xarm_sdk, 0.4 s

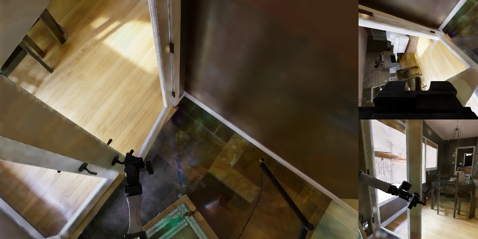R 483 322 168, 78 36 -52, -42 -32 -85, 13. Camera 400 -12 1663, 25 9 -96, 35 -94 1
arm.set_servo_cartesian([483.5, 321.9, 168.1, -121.4, -5.5, -61.7])
arm.set_gripper_position(155)

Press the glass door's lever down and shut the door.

arm.set_servo_cartesian([494.6, 385.1, 196.0, -95.9, -20.1, -75.9])
arm.set_gripper_position(0)
